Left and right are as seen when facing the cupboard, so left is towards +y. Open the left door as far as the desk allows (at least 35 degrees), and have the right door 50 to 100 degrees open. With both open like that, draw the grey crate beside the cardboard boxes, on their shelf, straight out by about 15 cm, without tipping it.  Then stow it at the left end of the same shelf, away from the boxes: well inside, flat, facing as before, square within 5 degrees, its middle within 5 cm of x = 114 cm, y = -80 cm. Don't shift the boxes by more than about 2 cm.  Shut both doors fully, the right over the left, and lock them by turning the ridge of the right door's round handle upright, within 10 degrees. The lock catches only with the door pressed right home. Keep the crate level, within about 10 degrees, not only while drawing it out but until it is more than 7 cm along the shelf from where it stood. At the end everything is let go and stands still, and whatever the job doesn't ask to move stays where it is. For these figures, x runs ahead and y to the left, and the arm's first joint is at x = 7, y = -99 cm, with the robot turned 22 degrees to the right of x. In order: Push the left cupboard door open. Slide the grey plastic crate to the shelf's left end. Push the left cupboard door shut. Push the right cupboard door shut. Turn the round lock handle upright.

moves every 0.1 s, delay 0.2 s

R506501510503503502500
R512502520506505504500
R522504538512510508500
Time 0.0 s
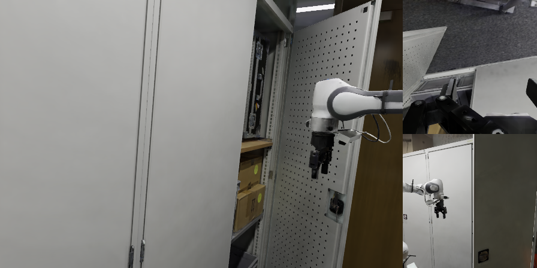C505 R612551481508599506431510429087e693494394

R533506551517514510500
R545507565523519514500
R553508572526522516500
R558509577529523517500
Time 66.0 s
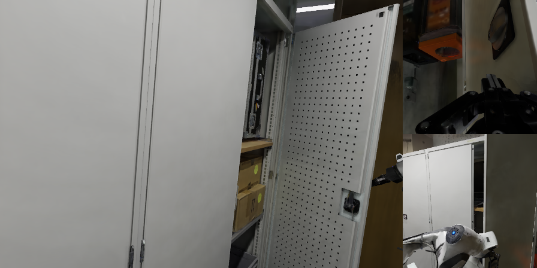C505 R711575565455563563418499443000e753544408

R462497478501492499500
R457497476501491500500
R449497475502488501500
R443496474502486502500
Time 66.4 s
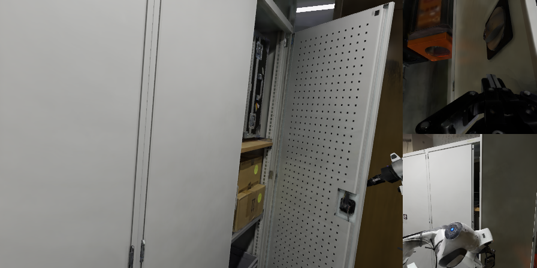C505 R702575562452564560421500438000e753544407

R435495474503483503500
R429495475503481504500
R422496477501484509500
R416498479499488513500
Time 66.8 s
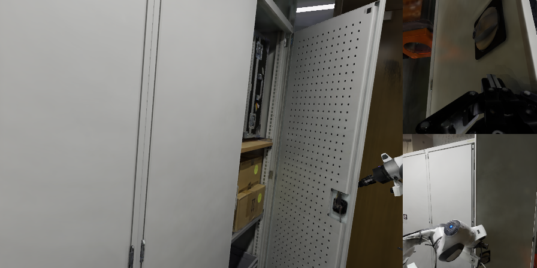C505 R686575556445563555429499430000e754545408

R412500483495492518500
R408503486491496522500
R405506491485499527500
R405507495481501530500
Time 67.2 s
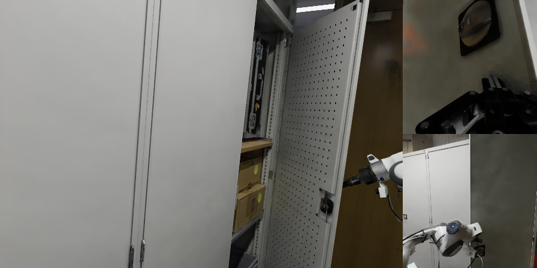C505 R663576551433557548437490423000e755548415

R412508500475503533500
R420508504470505535500
R430507509467506536500
R437506513465505536500
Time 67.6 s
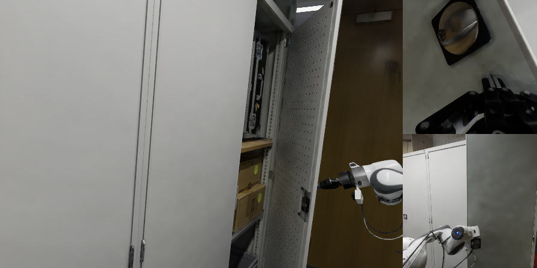C505 R636578549419543539443457429000e755551431

R439504518464504535500
R437501522463503535500
R436499525464501533500
R435498527465500532500
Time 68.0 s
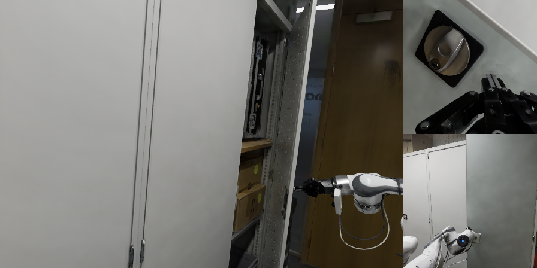C505 R617582551409526533460420455000e751559449

R439497528468499529500
R444497529471498526500
R449496528480498519500
R453496527487499513500
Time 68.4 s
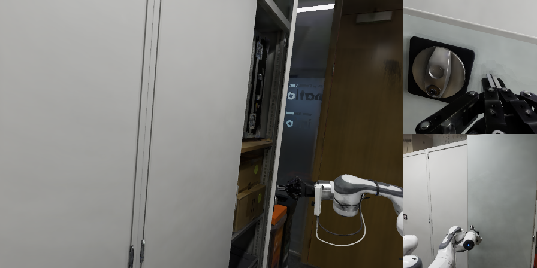C505 R598583557404510528485402486000e743572466

R500500500500500500500
R500500500500500500500
R507499496
R507499495
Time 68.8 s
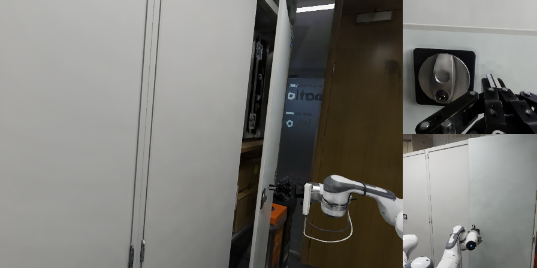C505 R590584561404506527493400496000e737579473

R504499494
R502499494
R502499494
R502500495
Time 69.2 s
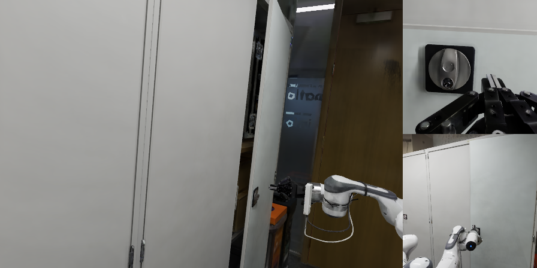C505 R591584561404505527493400497000e737579473

R502500495
R502500496
R501500497
hold
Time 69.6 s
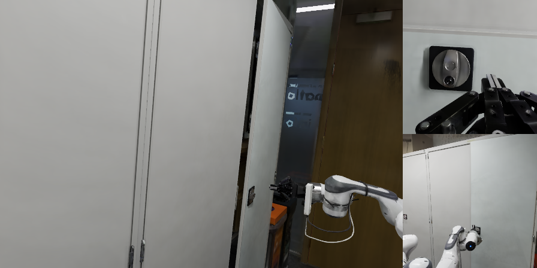C505 R591584560404505527494400496000e738579472

hold
hold
hold
hold
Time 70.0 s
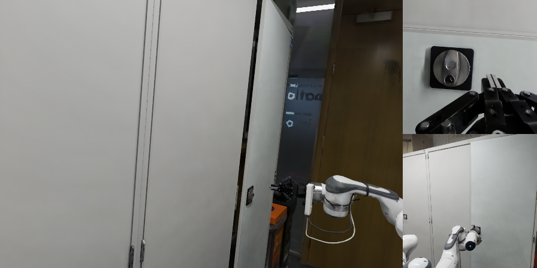C505 R592584559404506527493400495000e738578472

hold
hold
hold
R500500502
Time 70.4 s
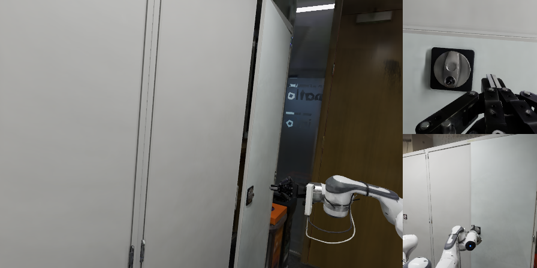C505 R592584559404506526492400495000e738578472

R494509506499500501540
R489517509498500502540
R480529515497500504540
R471535519497499506537
R465535522497499508528
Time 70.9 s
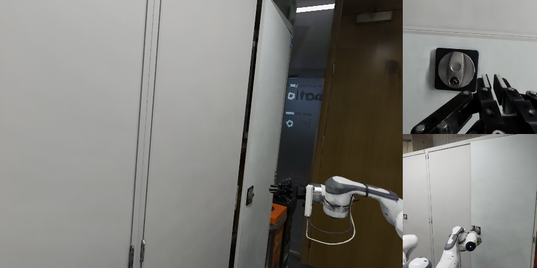C505 R591587559404507526491400496016e737579472

R462534524496500510519
R464523524497500509510
R466511523498501507500
R470499522499501506500
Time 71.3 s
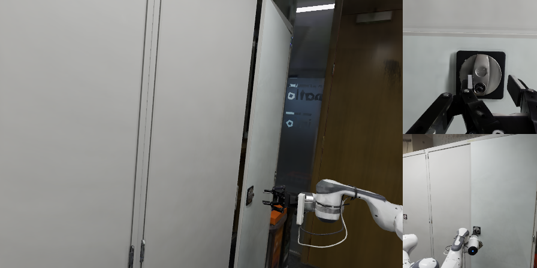C505 R584599563403505525494400500048e731583478

R473494519500501505500
R478494516500501504500
R481495514499501504500
R484496512499501504500
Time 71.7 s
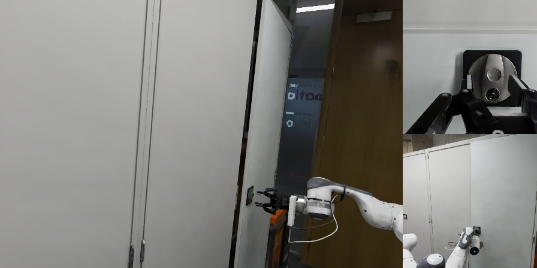C505 R577602568403503524496400500048e725584483

R484496511499501504500
R484495511499501504500
R483495511499501504500e483502510
R482495511499501504500e482501511
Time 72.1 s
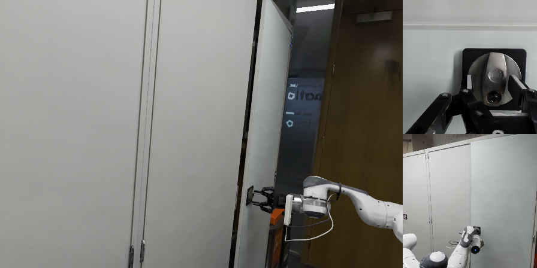C505 R574602570403504524496400499048e721584486

R480495512499501504500
R479496512499501503500
R479496512
R480496512
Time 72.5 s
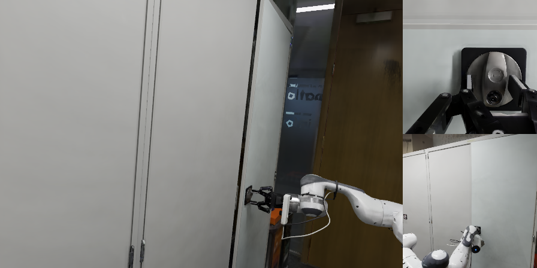C505 R571602571403502525498400499048e719584487

R481496511
R485497509498501502460e484497509
R488497507498501503460e488497507
R491497506499501502460
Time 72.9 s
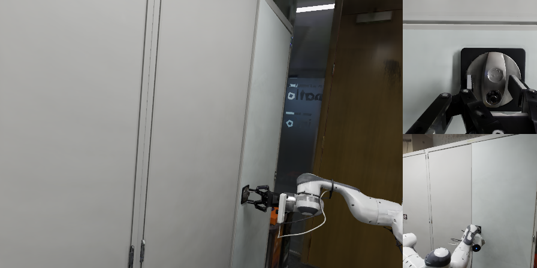C505 R568601573403502525498400499047e715583489

R493499505499500501464
R494503504499500500472
R494502504499500500472
R494502504499500500472
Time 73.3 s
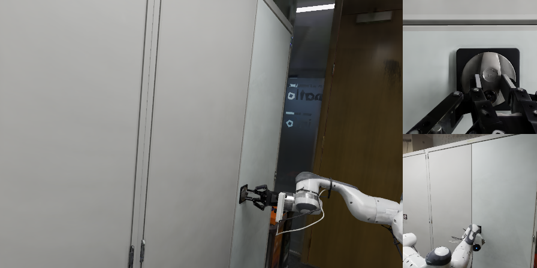C505 R566600574403500525500400500029e714583490

R495502503
R496502502
R500500500
hold
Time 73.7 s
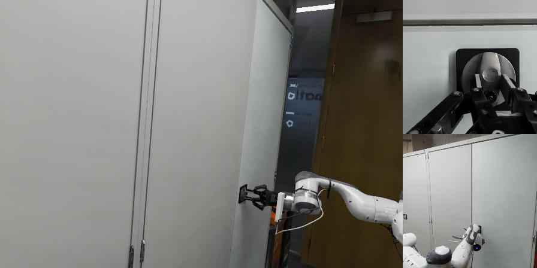C505 R566600574403500525500400500028e714582491

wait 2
R498500501505500497490
R496500502510500494490
R496500502518500488490
R496500502524500484490
R496500502530501480490
R496500502534501477490
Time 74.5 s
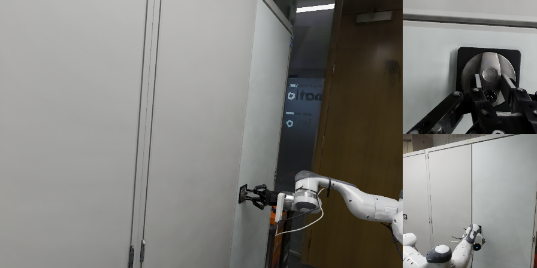C505 R566600575403501524497400494028e713581491

R496500502536501476490
R496500502537501476490
R496501502537501475490
R496501502538501475490
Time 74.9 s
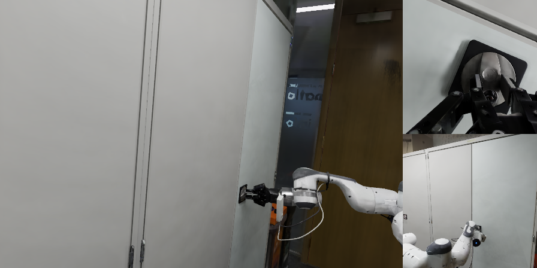C505 R566600575404513526477410462028e712572492

R496501502538502475490
R496501502538502476490
R496501502538502476490
R497501502537502476490
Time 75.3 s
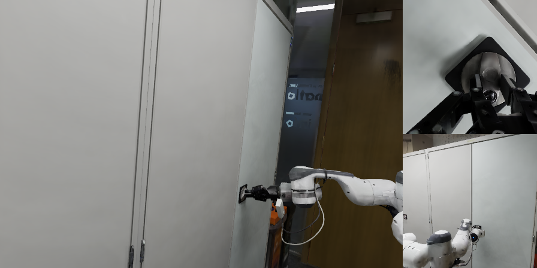C505 R566600575409524533460436434028e710562493

R497501502535502478490
R497501502532501480490
R497501503527501483490
R497501503522501486490
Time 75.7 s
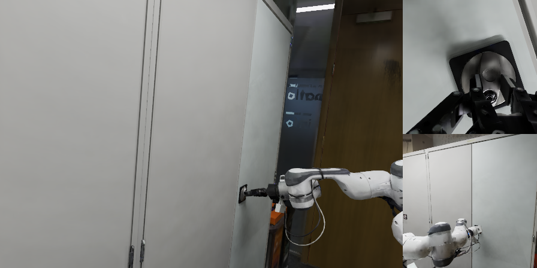C505 R566600575414530542450468420028e705554494

R497501503516501491490
R497501503511501494490
R497501503508501497490
R497501503505501499490
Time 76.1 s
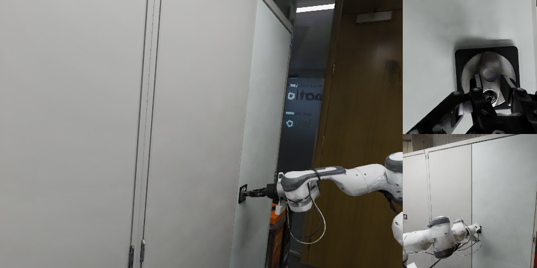C505 R566600575419533549447495415028e700546494

R497501503504501500525
R497501503504501500525
R497501503504501500525
R497501502503501500517
